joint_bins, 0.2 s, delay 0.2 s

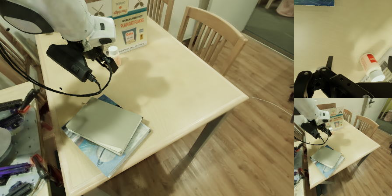R joints 38 -6 -33 -155 48 159 -63, 445 58 126, 23 33 -92, -43 88 21, 89. Camera 358 -422 508, 31 54 -78, 87 -50 0

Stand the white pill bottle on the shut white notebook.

130 140 134 141 131 123 108 255
